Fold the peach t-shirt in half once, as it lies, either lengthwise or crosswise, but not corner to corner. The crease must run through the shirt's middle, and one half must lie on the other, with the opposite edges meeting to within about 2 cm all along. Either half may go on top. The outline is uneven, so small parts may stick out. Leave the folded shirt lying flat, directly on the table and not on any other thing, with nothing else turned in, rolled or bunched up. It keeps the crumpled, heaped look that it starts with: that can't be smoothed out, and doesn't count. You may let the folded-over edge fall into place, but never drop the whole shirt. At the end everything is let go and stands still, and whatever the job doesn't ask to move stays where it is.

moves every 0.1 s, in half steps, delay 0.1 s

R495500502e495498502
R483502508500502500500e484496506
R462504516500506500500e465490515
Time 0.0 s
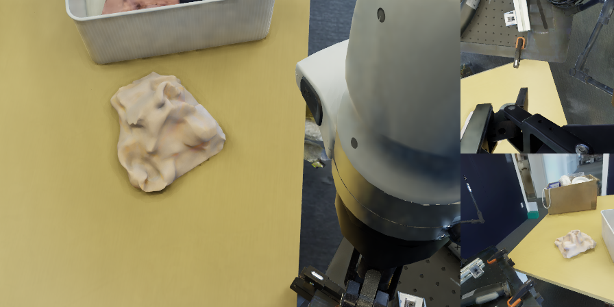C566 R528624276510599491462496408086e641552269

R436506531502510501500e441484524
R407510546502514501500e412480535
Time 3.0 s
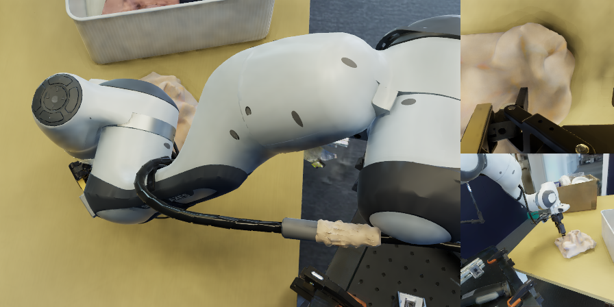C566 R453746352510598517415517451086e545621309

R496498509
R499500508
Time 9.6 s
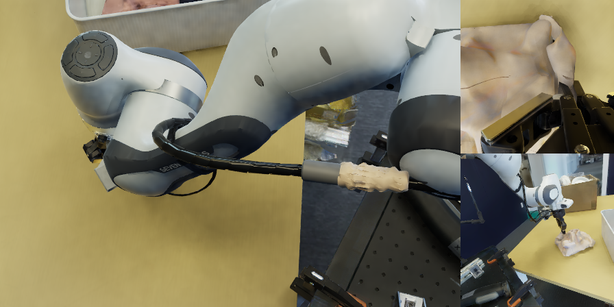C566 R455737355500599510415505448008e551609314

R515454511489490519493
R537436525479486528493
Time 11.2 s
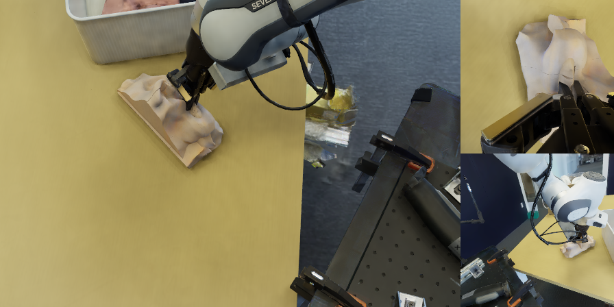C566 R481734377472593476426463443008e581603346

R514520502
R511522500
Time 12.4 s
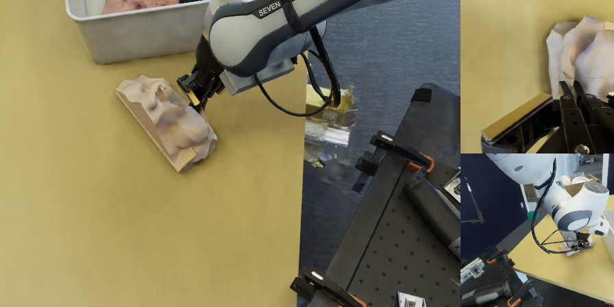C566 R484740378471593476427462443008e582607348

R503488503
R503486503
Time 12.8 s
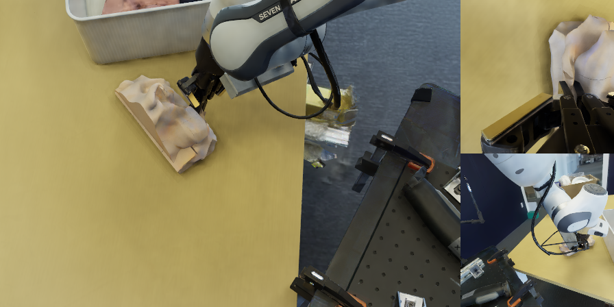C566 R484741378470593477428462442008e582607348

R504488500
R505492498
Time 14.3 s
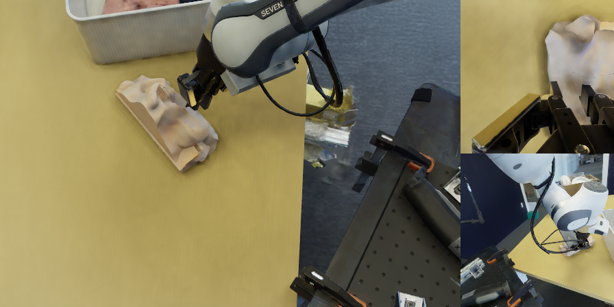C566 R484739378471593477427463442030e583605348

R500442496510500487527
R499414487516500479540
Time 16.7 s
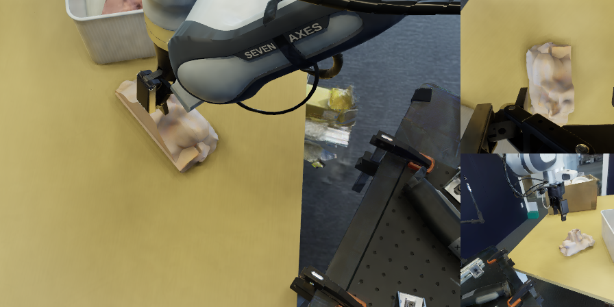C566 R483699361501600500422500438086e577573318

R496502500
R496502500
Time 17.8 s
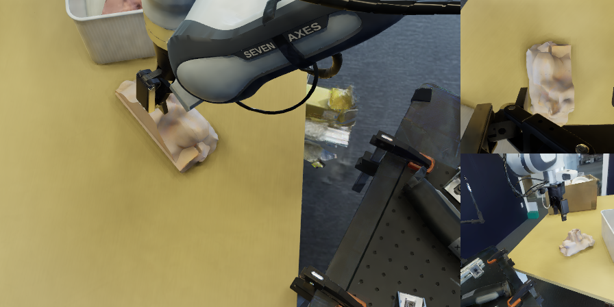C566 R483699361501600500422500438086e577573318

hold
hold
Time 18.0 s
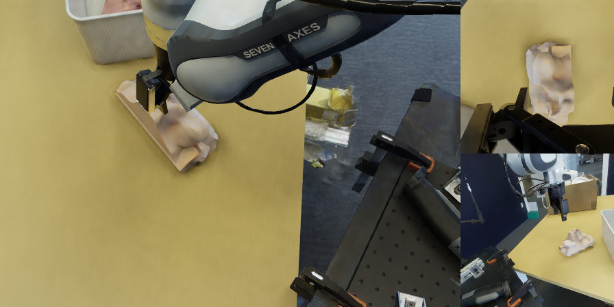C566 R483700361501600500422500438086e577574318

hold
hold
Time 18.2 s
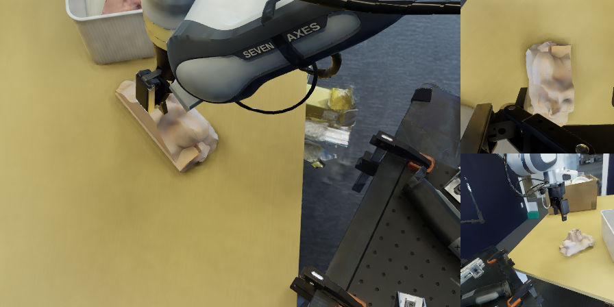C566 R483700361500600500422500438086e577574318

hold
hold
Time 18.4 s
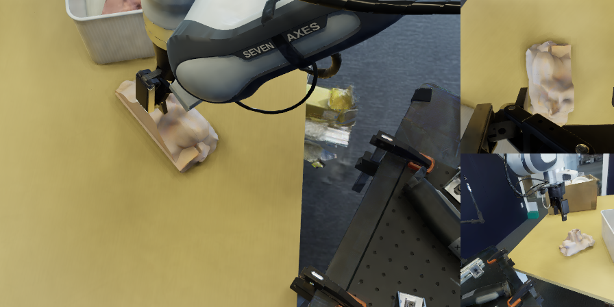C566 R483699361500600500422500438086e577574318

hold
hold
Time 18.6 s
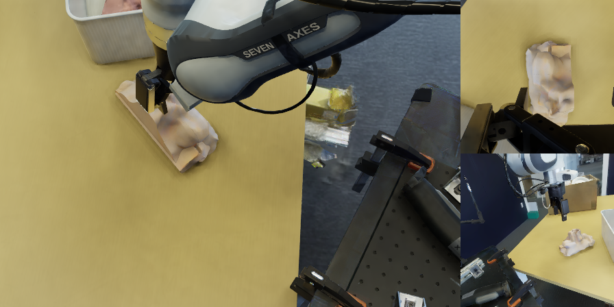C566 R483699361500600500422500438086e577574318

hold
hold
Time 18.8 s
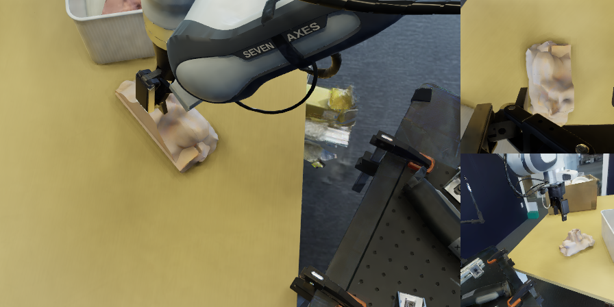C566 R483699361500600500422500438086e577574318

hold
hold
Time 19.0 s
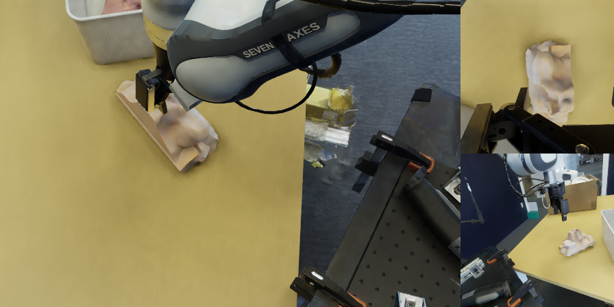C566 R483699361500600500422500438086e577574318

done
